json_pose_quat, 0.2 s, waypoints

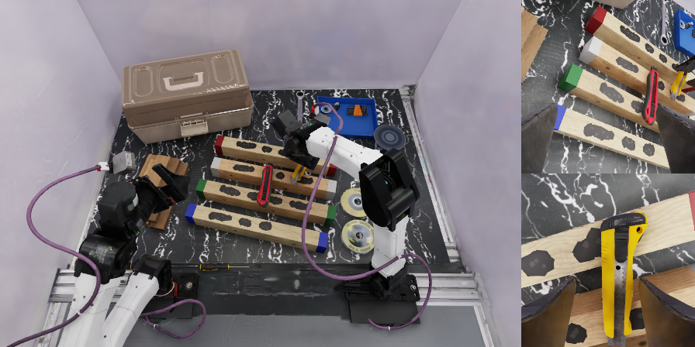R 378 -101 93, 52 -26 -82, -50 -87 -5, 59. L 198 250 253, 92 -14 -36, 7 -85 52, 91. Camera -179 11 947, 51 2 -86, 1 -100 -2
{"right": {"position": [0.378, -0.101, 0.093], "rotation": [0.057, 0.919, -0.252, 0.298], "gripper": 0.059}, "left": {"position": [0.198, 0.250, 0.253], "rotation": [0.204, 0.806, 0.179, 0.527], "gripper": 0.091}}

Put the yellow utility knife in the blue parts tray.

{"right": {"position": [0.372, -0.107, 0.078], "rotation": [0.075, 0.923, -0.246, 0.286], "gripper": 0.060}}
